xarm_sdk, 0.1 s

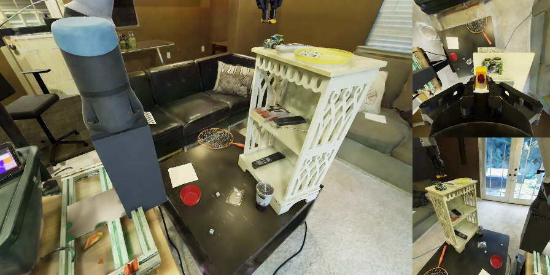R 669 127 867, 0 -14 -99, 99 -15 2, 25. Camera -8 -514 907, 40 71 -58, 86 -51 -3
arm.set_servo_cartesian([669.5, 127.3, 866.8, 178.9, 8.1, 81.0])
arm.set_gripper_position(250)

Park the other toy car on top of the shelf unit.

arm.set_servo_cartesian([776.8, 111.2, 856.4, 179.6, 8.3, 81.3])
arm.set_gripper_position(0)
